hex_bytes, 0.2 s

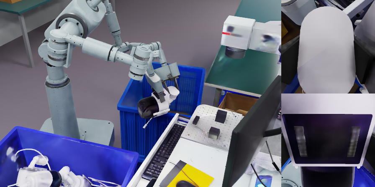R 113 1082 1552, 28 95 12, 41 -1 -91, 88. L 204 1081 1590, 32 81 -49, -91 11 -41, 58. Camera 1666, 0 56 83, 100 0 0

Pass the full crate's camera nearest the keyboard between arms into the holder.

7EE7EF7FC81E8B780A0007F37FE8017FD7F7810A9B
